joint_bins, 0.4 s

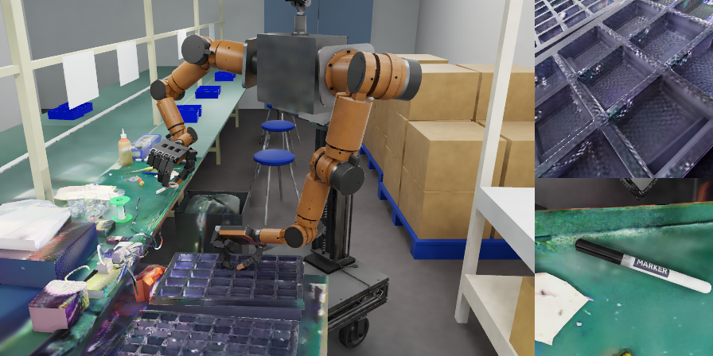R joints 105 -44 -3 85 -92 -73 -48, 436 -348 54, 8 1 -100, -100 -4 -8, 28, tips -97 -76 147, -103 -122 146, -62 -117 142, -38 -91 41, -19 -109 34. L joints -102 -102 -107 4 -115 -64 33, 446 111 -141, 38 23 -90, 72 -68 13, 7, tips -99 83 139, -87 101 139, -51 99 131, -37 91 41, -19 109 34. Torso joints 625. Base. Camera 1285 1379 766, -58 -74 -34, -78 62 0

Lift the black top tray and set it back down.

128 128 128 128 128 128 128 45 128 128 128 128 128 128 128 128 128 128 128 128 128 128 128 120 136 129 121 141 123 120 10 128 128 128 129 127 128 128 128 128 128 128 128 128 128 128 128 128 128 128
